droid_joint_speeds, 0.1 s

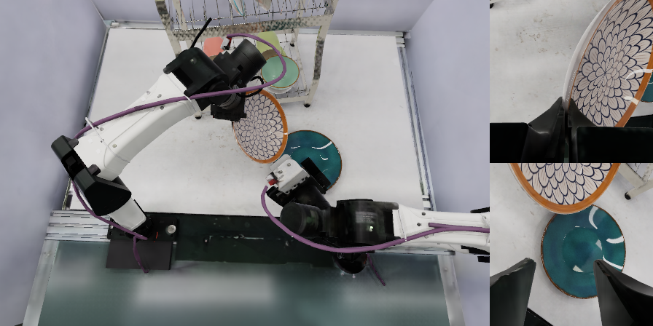R joints 87 53 48 -49 48 21, 126 -111 200, 77 35 -53, 58 -73 36, 61. L joints -47 102 107 -73 -13 -40, 273 40 230, 41 -11 -90, -10 -99 7, 4. Camera -38 -2 827, 30 1 -95, 4 -100 0

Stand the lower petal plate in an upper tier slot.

[0.29, 0.09, -0.42, 1.08, 0.41, -0.75, 0.32, -0.01, -0.01, -0.02, 0.01, -0.01, -0.01, 1.00]
